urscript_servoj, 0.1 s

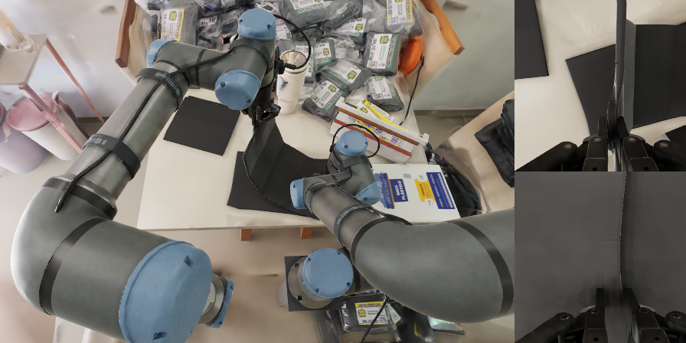R joints -81 -82 -149 -39 90 32, 303 -305 30, 0 0 -100, -40 -92 0, 19. L joints -109 -88 -98 -83 90 5, 411 -58 295, 1 0 -100, -40 -91 0, 9. Camera -95 -39 964, 46 -2 -89, -3 -100 1
servoj([-1.4190, -1.4330, -2.5997, -0.6807, 1.5716, 0.5551]) # right
rq_move(199) # right
servoj([-1.8967, -1.5432, -1.7136, -1.4481, 1.5752, 0.0792]) # left
rq_move(228) # left

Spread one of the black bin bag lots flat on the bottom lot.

servoj([-1.4176, -1.4214, -2.6008, -0.6885, 1.5718, 0.5487]) # right
rq_move(255) # right
rq_move(255) # left
